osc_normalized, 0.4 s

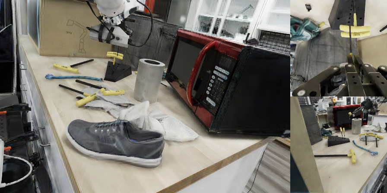R 563 76 204, 55 63 -55, -74 67 3, 5. Camera 156 -648 303, 60 71 -38, 80 -57 18

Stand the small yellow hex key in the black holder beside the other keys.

[0.000, 0.096, -0.218, -0.004, 0.001, -0.003, 1.00]
